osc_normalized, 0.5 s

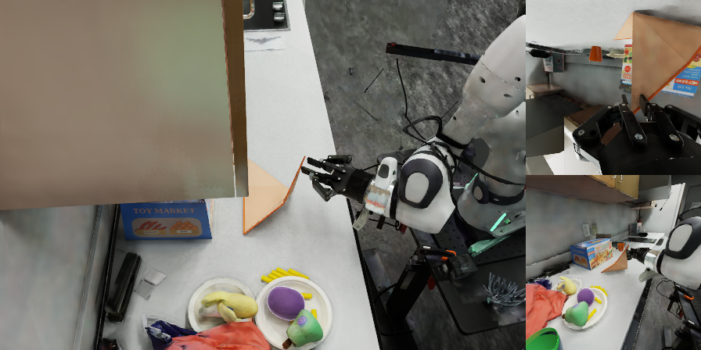R 512 -88 159, 70 -70 -11, 69 71 -11, 27. Camera 793 631 1064, -14 -61 -78, -98 21 1

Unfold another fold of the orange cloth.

[-0.247, 0.260, -0.106, 0.298, 0.254, -0.034, 0.39]
